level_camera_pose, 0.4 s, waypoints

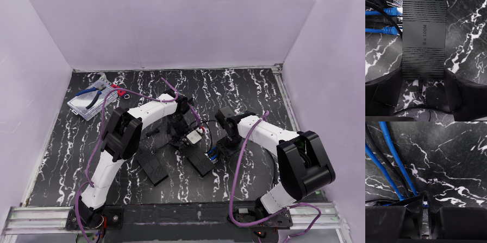R 157 815 344, 4 100 2, 49 -1 -87, 6. L 25 818 386, 45 69 -56, -77 -2 -64, 66. Camera 843, 0 84 53, 100 0 0
R539704336504600502549499413006 L506705347545569444423498436066

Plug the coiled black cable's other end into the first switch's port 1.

R539704336504600501549499413000 L503712347539573444422494437040
